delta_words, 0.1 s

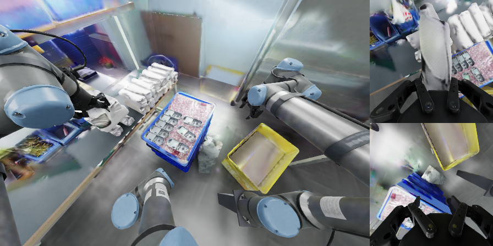R 361 544 406, -17 98 -3, 15 0 -99, 86. L -393 360 284, -17 96 23, 81 0 58, 61. Camera 1364, -3 85 53, 100 3 0

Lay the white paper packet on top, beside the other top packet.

R right 0 tipaway 0 close 1 L left 67 away 29 tipaway 1 ccw 16 close 39
